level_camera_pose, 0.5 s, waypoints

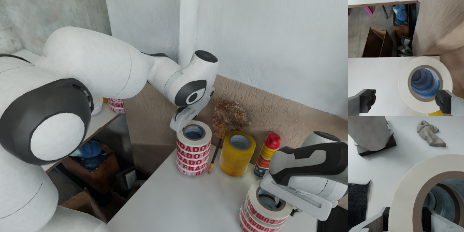R 365 707 353, -17 96 -24, -80 0 60, 34. L 53 565 614, -14 99 10, 60 0 80, 78. Camera 873, 0 66 75, 100 0 0
R591677338483596476420500560034 L513641403486599510560500580078

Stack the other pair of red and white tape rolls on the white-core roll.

R591680339482595476421500561000 L513652403487599510561500579078
